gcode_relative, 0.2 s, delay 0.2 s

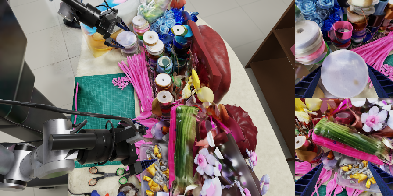R 445 -215 231, 81 14 -57, 17 -99 0, 103. L 375 322 126, 81 -30 -50, -35 -94 -1, 97. Camera 435 -368 886, 2 44 -90, 100 -7 -2

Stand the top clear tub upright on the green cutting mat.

T2 G91 G1 X-2.6 Y-0.2 Z8.2 A0.0 B0.0 C0.0 S57.1
